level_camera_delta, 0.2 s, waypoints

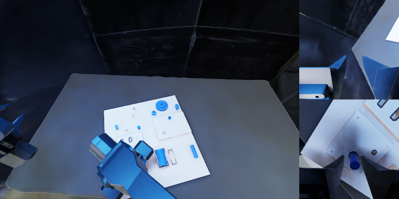R -87 523 52, -8 99 6, 62 0 79, 36. L -345 257 149, -9 39 92, 48 82 -30, 33. Camera 561, -3 82 57, 100 4 0

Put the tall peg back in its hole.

R500501500500499500464 L500500500500500500502
